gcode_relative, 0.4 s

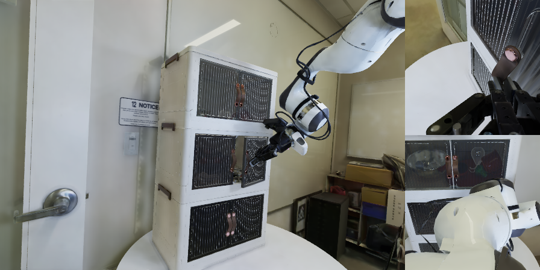R 660 -48 415, 36 70 -62, 89 -46 -1, 10. Camera 143 555 536, 82 -57 -3, -57 -82 6

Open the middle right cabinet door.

G91 G1 X-32.1 Y-25.4 Z-0.2 A0.4 B-0.2 C10.0 S2.6
